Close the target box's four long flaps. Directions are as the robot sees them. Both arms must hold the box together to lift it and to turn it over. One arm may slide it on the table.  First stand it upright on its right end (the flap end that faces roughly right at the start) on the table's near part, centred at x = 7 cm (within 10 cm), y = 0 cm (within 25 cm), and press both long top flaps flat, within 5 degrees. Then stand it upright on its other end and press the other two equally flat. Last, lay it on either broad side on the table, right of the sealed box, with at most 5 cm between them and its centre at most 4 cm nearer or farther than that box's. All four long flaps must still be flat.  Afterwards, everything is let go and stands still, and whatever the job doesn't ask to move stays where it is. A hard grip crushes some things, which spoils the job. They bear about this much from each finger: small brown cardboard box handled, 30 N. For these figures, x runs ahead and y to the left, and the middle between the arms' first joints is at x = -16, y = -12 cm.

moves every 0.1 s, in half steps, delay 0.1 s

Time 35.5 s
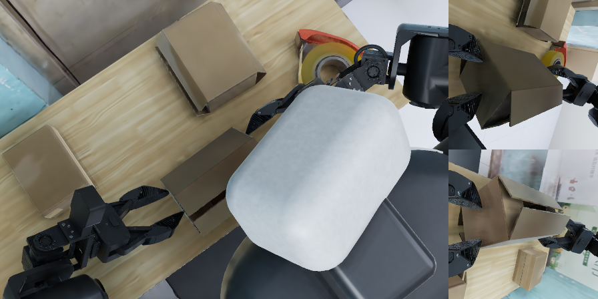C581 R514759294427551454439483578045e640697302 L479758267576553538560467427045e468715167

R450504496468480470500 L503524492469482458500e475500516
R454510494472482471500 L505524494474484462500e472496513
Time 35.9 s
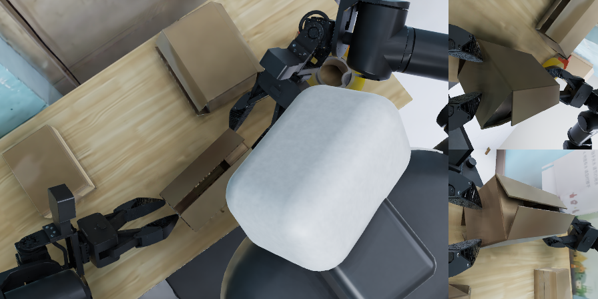C581 R508764296449557436431516570045e622709311 L477764265582541540557438446045e464716170

R485538483487494490500 L516538500492496484500
R492546484494498498500 L518544504499500492500e493504512
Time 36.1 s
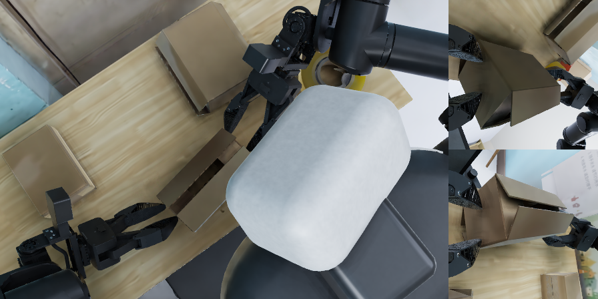C581 R507770296455557432431525567045e615712313 L477770264583538540554431452045e464716171

R495534483 L516532505e488500509
R495520481 L513520503
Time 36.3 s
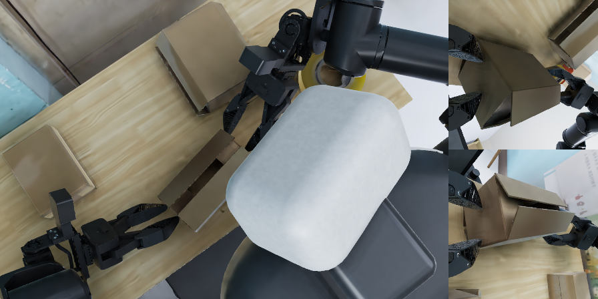C581 R507774296455558432431526567045e614713313 L477774264584538540554431453045e463717172

R497504490 L501504493
R506498499 L491498483
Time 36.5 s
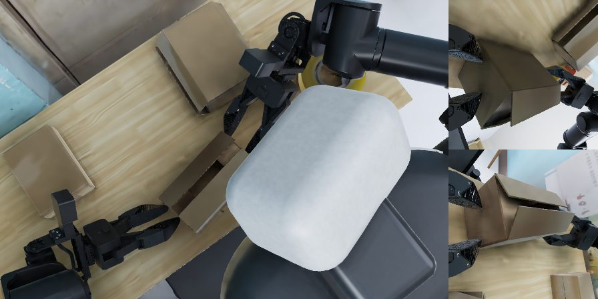C581 R507775296455557431430526567045e614714312 L477776263584537540553431452045e463716172

R510496503 L490466477510502510500
R514498508 L490442474519502525500e501456434
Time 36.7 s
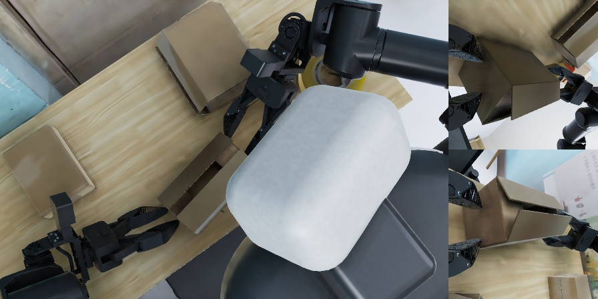C581 R507775296455556430430526566045e614714312 L476774262584536540553432450045e463715171

R512496501497500498500 L499402482531506542500e518440410
R511494496495498496500 L506384482535506553500
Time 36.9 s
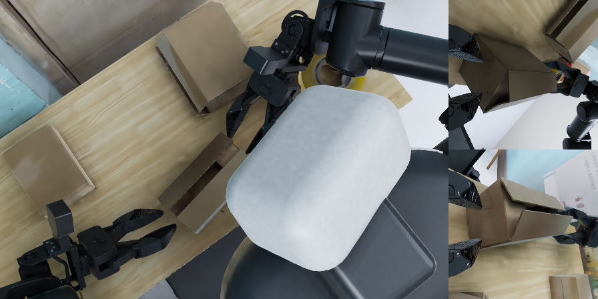C581 R509775296455556430430527566045e615713312 L475765260578544544562446443045e465709161

R509496495495498496500 L528394507538504553500
R507498495497500498500 L543422523536504548500
